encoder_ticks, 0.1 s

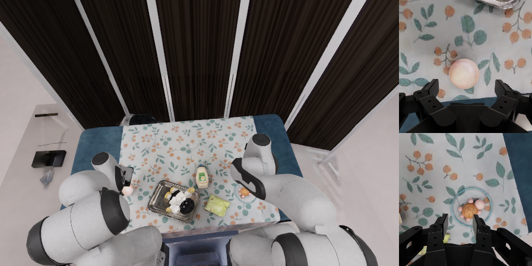R joints 10 -27 -14 -164 -10 137 -19, 343 -267 175, 0 0 -100, -36 -93 0, 38. L joints 18 -11 4 -165 2 154 71, 326 383 95, 0 0 -100, -100 9 0, 85. Camera -91 -13 1201, 56 -2 -83, -4 -100 -1
2158,1739,1889,187,1937,3604,1827,38,2255,1928,2095,173,2070,3803,2852,85

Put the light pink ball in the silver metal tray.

2158,1739,1889,187,1937,3604,1827,38,2247,2048,2100,186,2050,3910,2870,85
